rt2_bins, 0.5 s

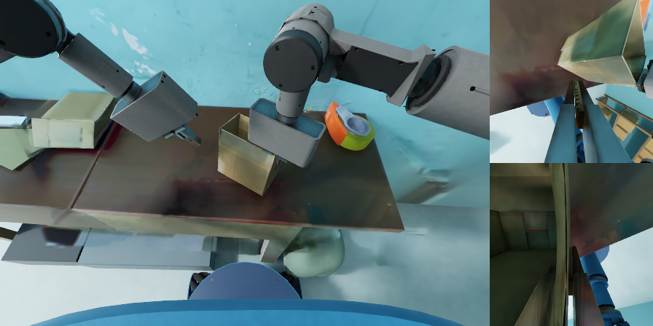R 416 -72 119, -5 4 -100, -55 -84 0, 2. L 450 110 170, 0 -53 -85, -1 -85 53, 0. Base. Head 0 57. Camera 148 0 545, 54 0 -84, -1 -100 0

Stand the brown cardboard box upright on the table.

0 130 113 125 105 96 184 255 128 128 128 128 128 128 255 128 128 128 128 128
